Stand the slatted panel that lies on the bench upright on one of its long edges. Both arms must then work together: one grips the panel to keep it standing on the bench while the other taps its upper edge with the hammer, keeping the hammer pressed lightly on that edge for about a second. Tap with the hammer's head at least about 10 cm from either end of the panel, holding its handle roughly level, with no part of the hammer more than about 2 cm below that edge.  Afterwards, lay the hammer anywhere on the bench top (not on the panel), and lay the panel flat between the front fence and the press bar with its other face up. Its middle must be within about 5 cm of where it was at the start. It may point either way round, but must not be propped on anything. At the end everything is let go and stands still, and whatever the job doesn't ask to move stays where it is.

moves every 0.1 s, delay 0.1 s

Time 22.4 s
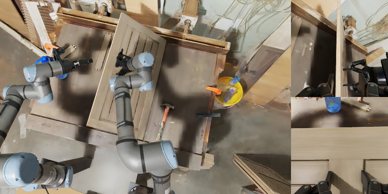C575 R459786368441580513522501598057 L429758369573553543564424485049

R506488498501500504490 L551539501498501496500
R503491498 L543533501
R502494499 L532525501
R501495499 L523518501
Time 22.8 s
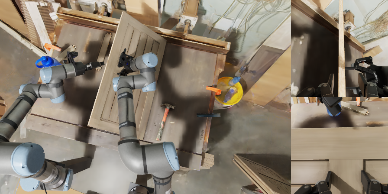C575 R460785368439578513522501598057 L441767370575551541561422486048

R500495499 L515511501
R500496499 L509507501
R500496499 L505503500
R500496499 L502502500
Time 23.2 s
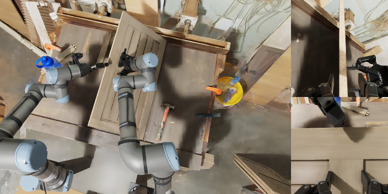C575 R460784368439578513522501598057 L444770370575551541561422486048

R499497499
R500499500
hold
hold
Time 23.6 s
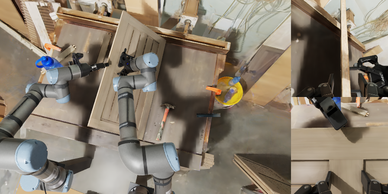C575 R460783368439578514522501598057 L444770370575551541561422486048

hold
L502501500
L504503500
L507505501500500500493
L510507501500500500493
L512508502500500501488
L513509502500500501488
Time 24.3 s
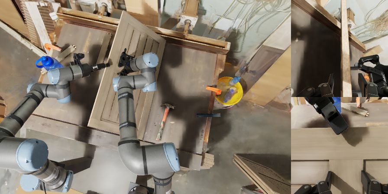C575 R460783368439578514522501598057 L446771370575551541561422486044

L512509502500500501489
L512508502500500500492
L509507501500500500493
L508505501500500500495
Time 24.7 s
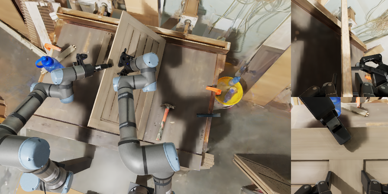C575 R460783368439578514522500598057 L449774370575552541561422486035

L505503501500500500491
L503501501500500500493
L501500501500500500493
L501499500501500500494
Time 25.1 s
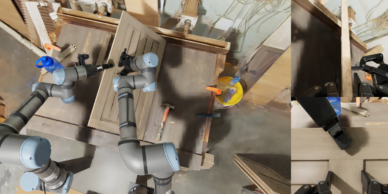C575 R460783368439578514522500598057 L450775370575552541562422486028

hold
hold
hold
hold
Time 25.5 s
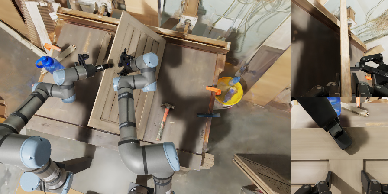C575 R460783368439578514522500598057 L450774370575552542562423485026

hold
hold
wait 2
R500500499500500500514 L499500500499500500474
R500500499500500500513 L500500500499500500474
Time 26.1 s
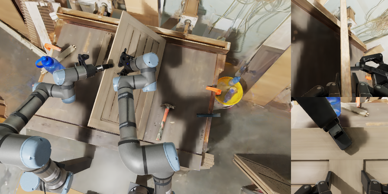C575 R460783368439578514522500598057 L450774370575552542562423485026

R500500500500500500513 L500500500499500500474
R500500500500500500513
R499499500500500500511 L500498501501500500483
L500497501501500500483
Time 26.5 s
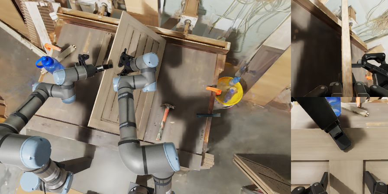C575 R460783368439578514522500598070 L450775370575552541562422487017

L500497501501500500483
L500497501
L500497501
L500498501
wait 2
R503497499
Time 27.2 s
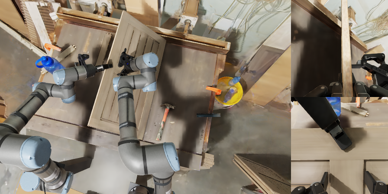C575 R460783368439578514522500598070 L450775370575552541562423486017

R506493498
R515484496
R524476495500501499500
R539492491498511495500
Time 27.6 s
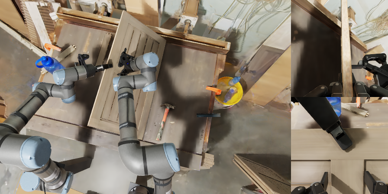C575 R462781367439578513522501598070 L450775370575552541562423486017

R551510487497521492500
R562534480495534489500
R570552474495543487500
R575559465497549487494
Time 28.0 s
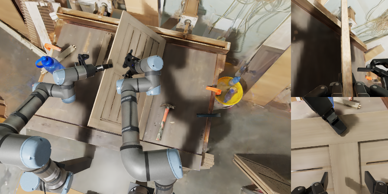C575 R474784364448583522540501592070 L450775370575552541562423486017

R579561458498553488494
R581558449501555491493 L502498499
R582554442503556493490 L503496499500500501490
R581547435506555496500 L507491498501500504490
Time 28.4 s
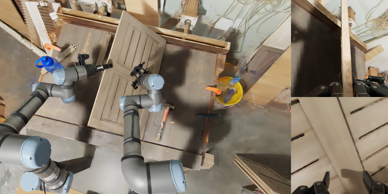C575 R492799354470587539575496566064 L450774370575552541562423486017

R581542429509555498500 L511485497501500506490
R579535423511553500500 L516477496502500509490
R577530418513552502500 L519471496503500512490
R572524417514548503500 L520466496504500515490
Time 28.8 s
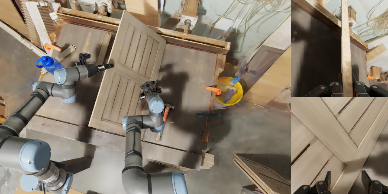C575 R511809337493584554596492525060 L453771370572556542566426485017

R568519416515545504500 L519462496504499517490
R561513421515540505500 L516460496505499518490
R554509427514535505500 L513460497505499519490
R544505437513529504500 L508461498505499519490
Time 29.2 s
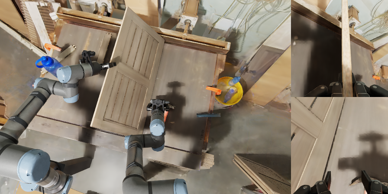C575 R527813318512577563599494488060 L458762369563564544576437483017

R537503446511524504500 L504462499505499519490
R527501459508517503500 L499465500505499519490
R520500470506513502500 L495466501505498520490
R513500480504508501500 L489468502505498520490
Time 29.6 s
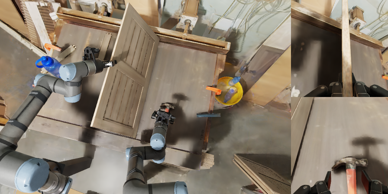C575 R535814307522572566595499470060 L458754368551572547585451482017

R508500488502505501500 L485469504504498520490
R505500493 L479470505504499520490
R503501496 L474471506504499520490
R502501498 L468473508504499519490
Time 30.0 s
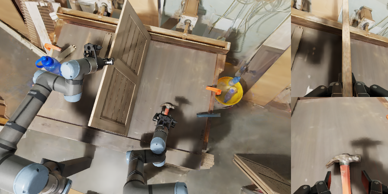C575 R537814304524571566594500466060 L454747369538578550592466482017

R502501498 L463474509505499519490
R501501499 L457478511505500519490
L453481512505500519490
L450486513504500517490
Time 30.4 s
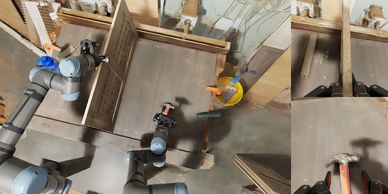C575 R537814304524571566594500466060 L445742371525581553597482481017

L448488513504500516490
L452491512503500513490
L455493511503500511490
L466499509503500508490
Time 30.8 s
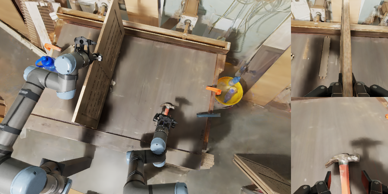C575 R537814304524571566594500466060 L434741374515582555598495481017

L476504507502500505490
L485507504501500503490
L492506503
L495504502
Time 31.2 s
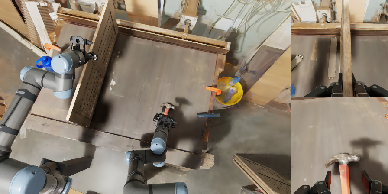C575 R537814304524571566594500466060 L428742375511583555598500480017

L497502502
L498502501
L498502501
L498502501
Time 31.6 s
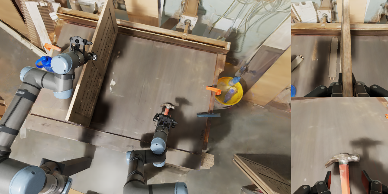C575 R537814304524571566594500466060 L428742375511582556598500480017

L499502501
L499502500
L500502500
L500502500
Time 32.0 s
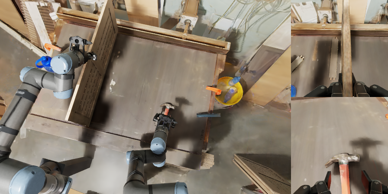C575 R537814304524571566594500466060 L427742376511582556598500481017

L500502500
L500502500
L500502500
L500502500
L501502500
R501502500 L501502500
R501505501500499500500 L501502500
R502512503500498500500 L501502500
R502520505501497500500 L501502500
R503528506501496499500 L501502500
R503534507501496499500 L501502500
R503535506500496499500 L501502500
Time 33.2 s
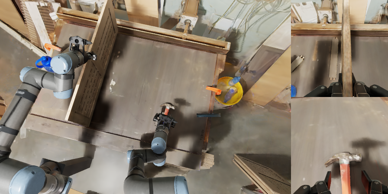C575 R537819305522571567595500469060 L427742376511582556598500481017

R503535505 L501502500
R502531503 L501502500
R502527501 L501502500
R502521500 L501502500
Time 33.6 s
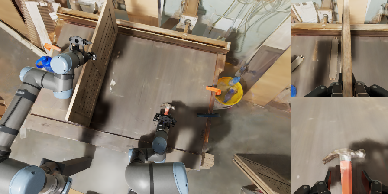C575 R538827306521571568596499471060 L427742376511582556598500481017

R502516500 L501502500
R501510500500500500476 L501502500
R501506500500500500476 L501502500
R501503500500500500476 L501502500
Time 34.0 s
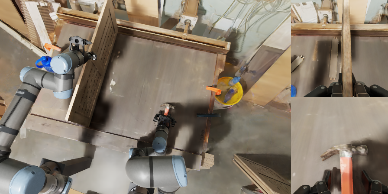C575 R538830306521571568596499471060 L427742376511582556598500481017

R501502500 L501502500
R501501500500500500489 L501502500
L501502500
L501502500
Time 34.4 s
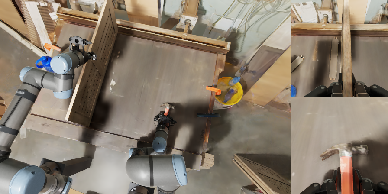C575 R538831306521571568596499471036 L427742376511582556598500481017

L501502500
L501502500
L501502500
L501502500
L501502500
R500500500500500500464 L501502499
R500500500500500500464 L501502499
R500500500500500500464 L501502500
L501502500
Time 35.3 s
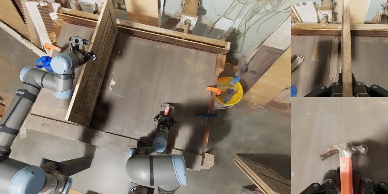C575 R538831306521571568596499471025 L427742376511582556598500481017

R500500500500500500475 L501502500
R500500500500500500475 L501502500
R500500500500500500475 L501502500
L501502499
L501502499
L501502499
L501502500
L501502500
L501502500
L501502500
L501502499
L501502499
L501502499
L501502500
L501502500
L501502500
L501502499
L501502499
L501502499
L501502500
R500494500 L501502500
R500488500 L501502500
R500471499 L501502499
R500454500 L501502499
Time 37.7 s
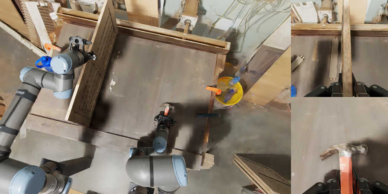C575 R538829306521571567596499471025 L427742376511582556598500481017

R498431503502502502490 L501502499
R497413507503504504490 L501502500
R490406526509513513490 L501502500
R483403544515521522490 L501502500
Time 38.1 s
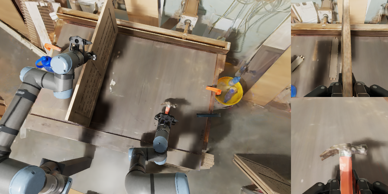C575 R538813308521570568595502469025 L427742376511582556598500481017

R476405560521528531490 L501502499
R472408571525532537490 L501502499
R468409577527532541490 L501502499
R466410580527531543490 L501502499
